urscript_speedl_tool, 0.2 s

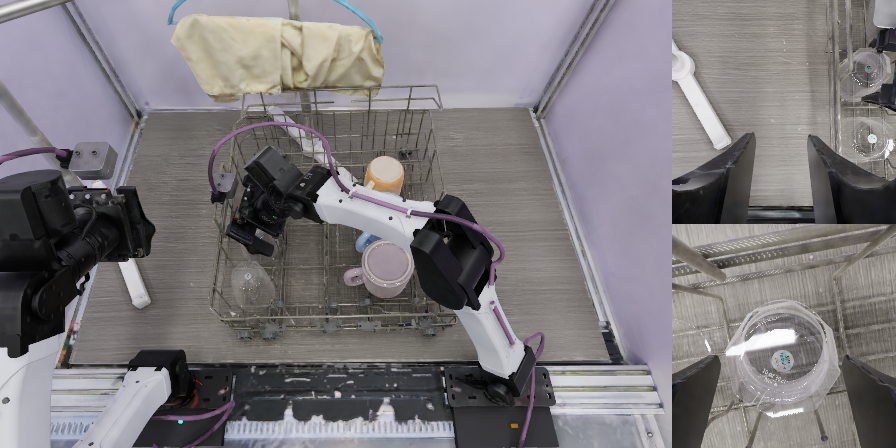R -177 740 408, -69 72 11, 16 0 99, 85. L -316 536 305, -1 58 82, 100 0 1, 37. Camera 856, -1 87 50, 100 1 0

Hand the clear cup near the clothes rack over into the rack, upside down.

speedl(in_tool([0.126, -0.025, -0.219, 0.00, 0.47, 0.00]), a=5) # right
rq_move(7) # right
speedl(in_tool([0.000, 0.000, 0.000, 0.00, 0.00, 0.00]), a=5) # left
rq_move(146) # left
